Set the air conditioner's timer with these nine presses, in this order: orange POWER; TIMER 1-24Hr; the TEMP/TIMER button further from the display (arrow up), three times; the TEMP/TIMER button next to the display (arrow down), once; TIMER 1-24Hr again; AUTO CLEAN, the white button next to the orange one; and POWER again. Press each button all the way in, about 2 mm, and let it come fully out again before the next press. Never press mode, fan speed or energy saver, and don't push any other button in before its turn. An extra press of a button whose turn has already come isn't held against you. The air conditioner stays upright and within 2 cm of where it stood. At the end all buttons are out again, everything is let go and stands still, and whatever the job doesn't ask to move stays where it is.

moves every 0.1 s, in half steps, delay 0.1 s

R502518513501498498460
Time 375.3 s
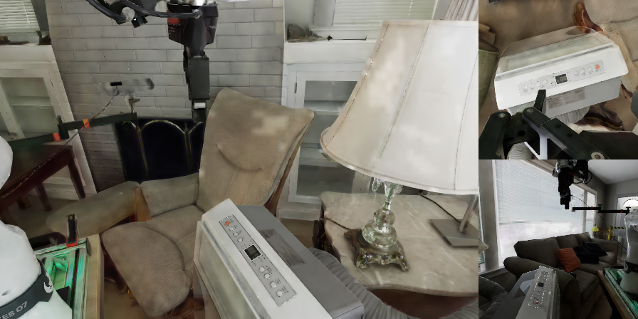C528 R479542367493599511478487597084e371476319

R505536525500496496460
R508558543499494493460
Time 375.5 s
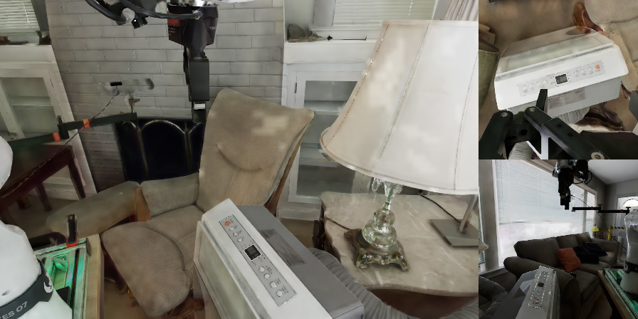C528 R479543367493599511478488597076e371476319

R510572558500492491460
R509578564500492491460
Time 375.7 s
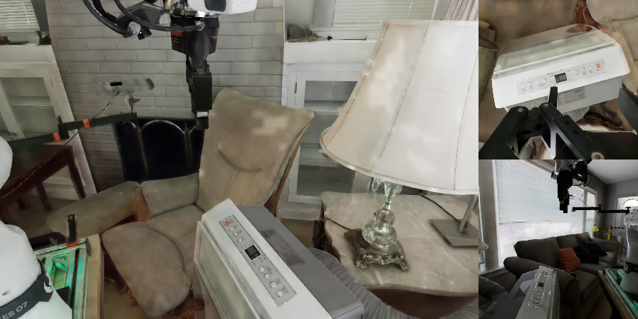C528 R480547369495599510476489597058e371476320

R505556550503496495460
R505556550503496495460
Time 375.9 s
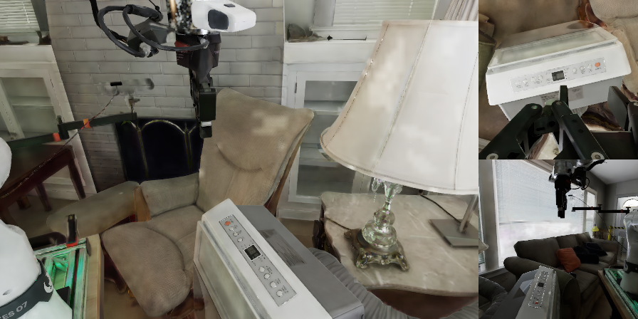C528 R481553373496600509473490596039e373475320

R507560554504496493466
R508570561505496491476
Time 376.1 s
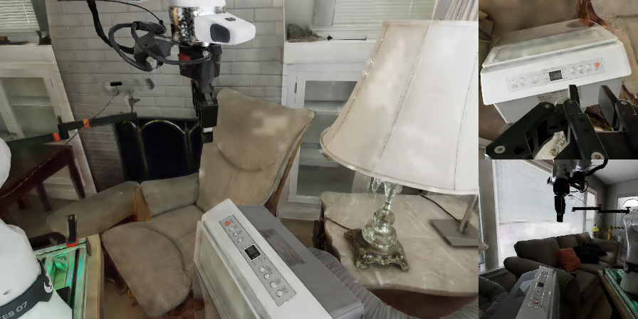C528 R481557376498600509472491595020e374475321

R503556549503498495485
R503560549503498495494
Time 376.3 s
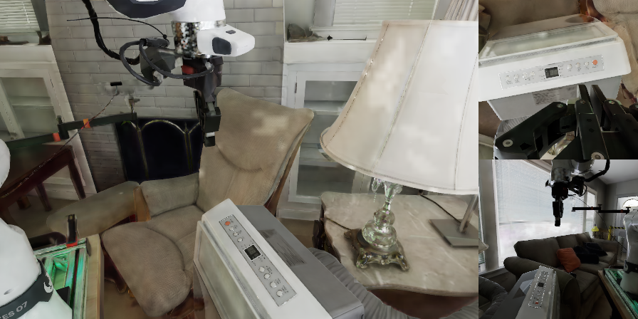C528 R482563379500600509470491595003e376474322

R505562553504498493500
R506572560504496493500
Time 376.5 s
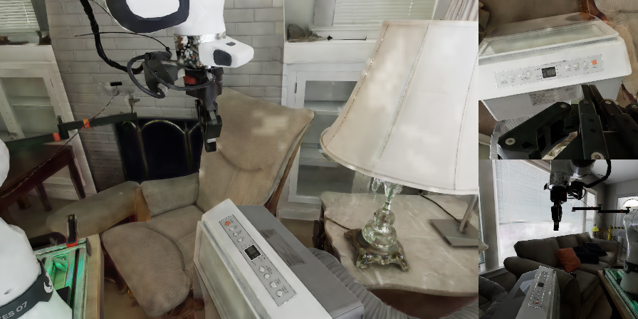C528 R482567382501600509468492595000e377474323

R503558549505498496500
R503562549505498496500
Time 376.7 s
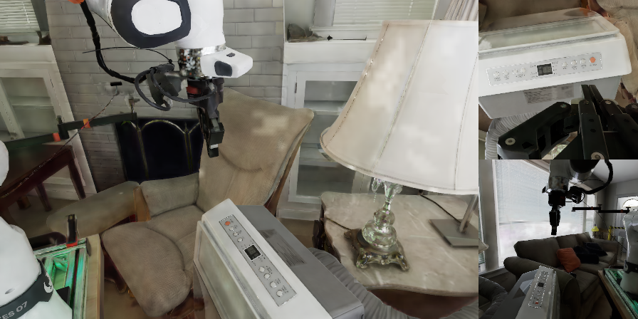C528 R483572386503600509467492594000e380473324

R505566550504496493500
R505576557504496493500
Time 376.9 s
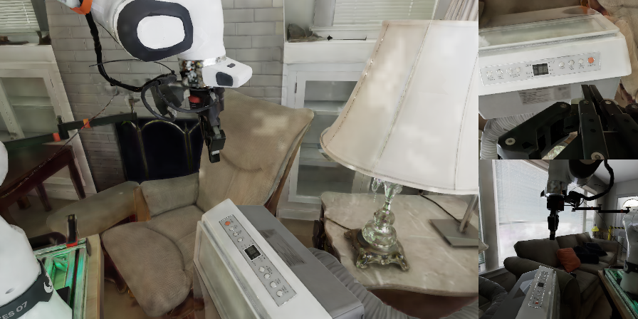C528 R484577388504599509465493593000e382473326

R502560547503498495500
R502564547503498495500
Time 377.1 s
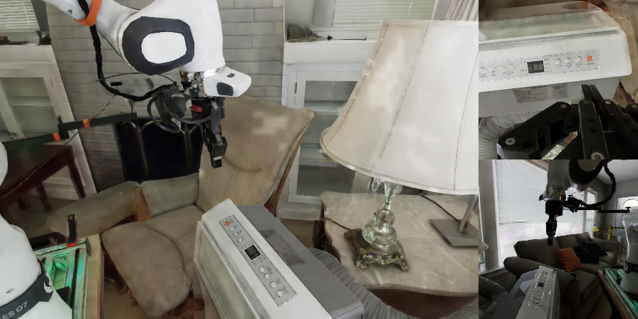C528 R484582392506599509463493593000e385472328

R504566548504498493500
R504578552504496493500
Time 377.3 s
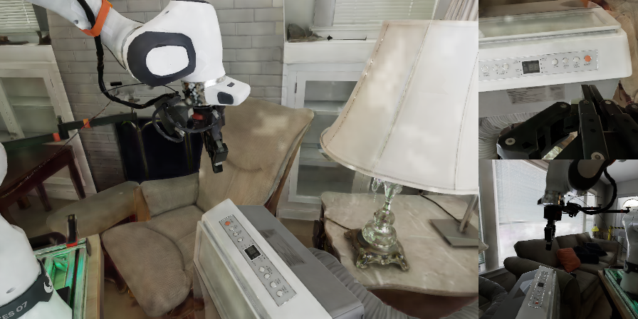C528 R484587394507599510462494592000e389472330

R500562541503498495500
R501566539501496494500
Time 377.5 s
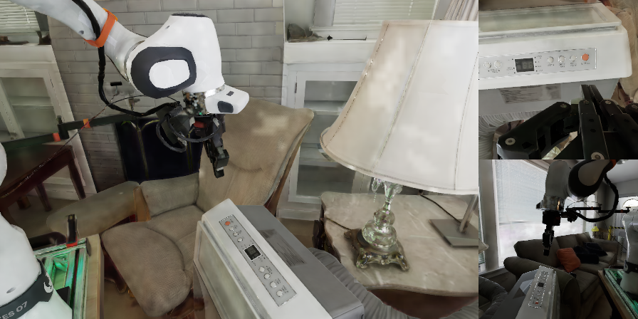C528 R484592397509599510461494592000e392471332

R504570539502496492500
R504580543500494491500
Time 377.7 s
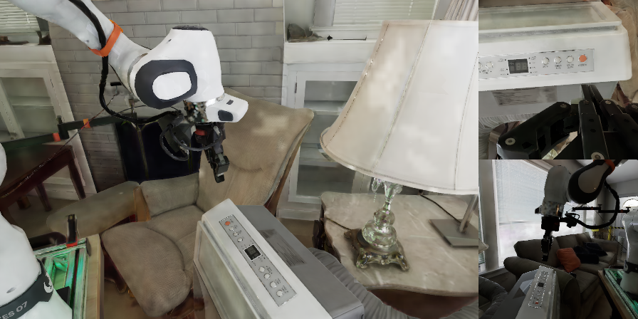C528 R484597400510599511459494591000e396471334

R502566533499496493500
R502570530499496493500
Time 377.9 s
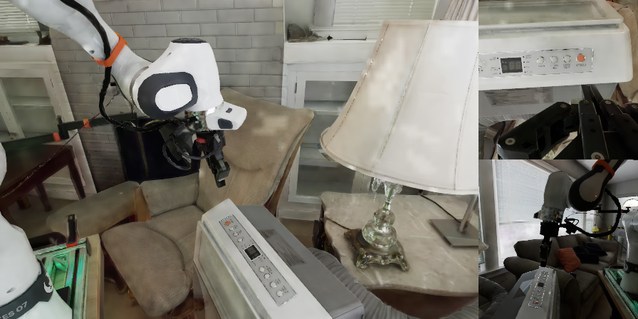C528 R485602402511599511458495590000e400472337

R503576529500496491500
R502582530500494491500
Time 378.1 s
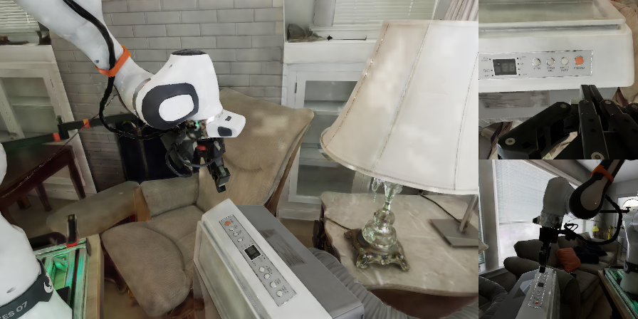C528 R485607404513599511456496590000e405472340

R501568523501496494500
R501562519
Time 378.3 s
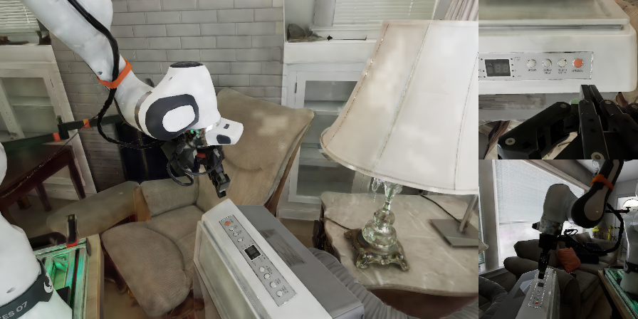C528 R484613406515598511455497589000e410473343

R504554514
R505548512
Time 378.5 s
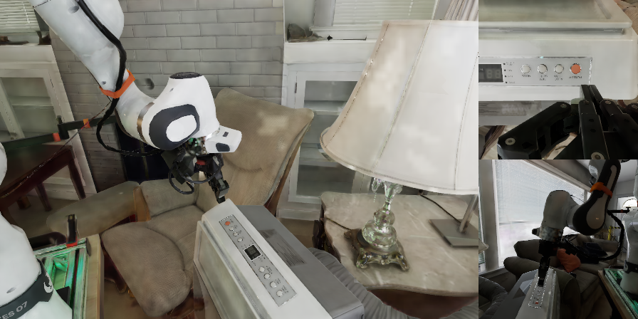C528 R483618407515598511454497589000e414474345

R506544510
R510536507502500496500
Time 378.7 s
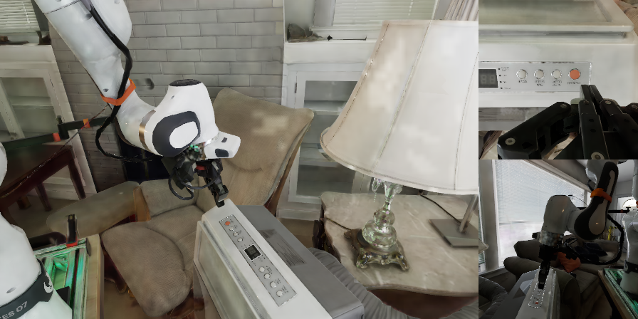C528 R483622408515598511454497589000e418476347

R511528508
R511522508
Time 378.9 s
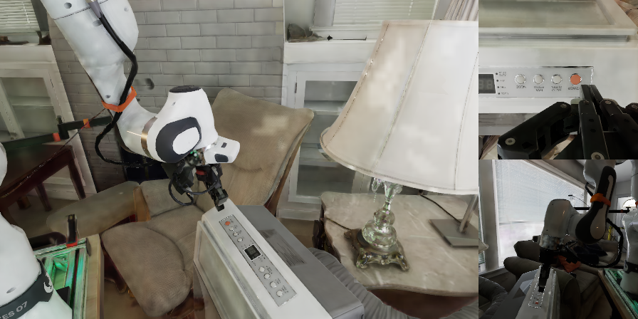C528 R483625408515598511453497588000e420477348

R509518512
R507518513
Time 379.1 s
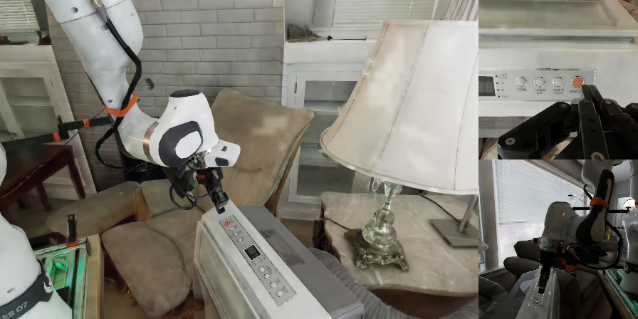C528 R483627407516598511453497588000e422477348

R507518513
R505516512
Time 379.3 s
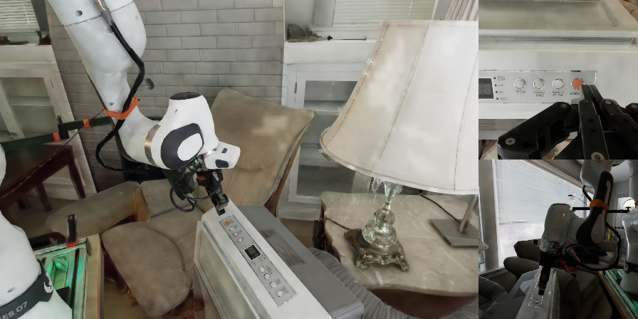C528 R483628408516598511453497588000e424478349

R506512510
R508506511
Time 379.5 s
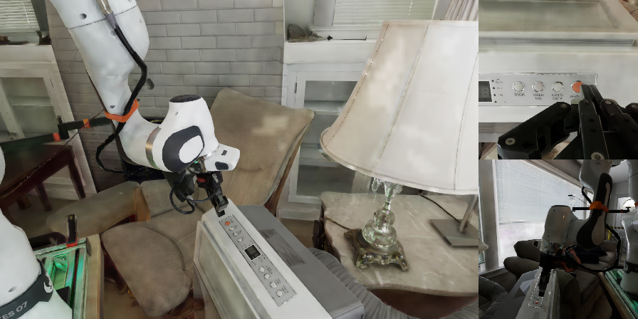C528 R483629408516598511453497588000e425479350

R508500511
R508498511
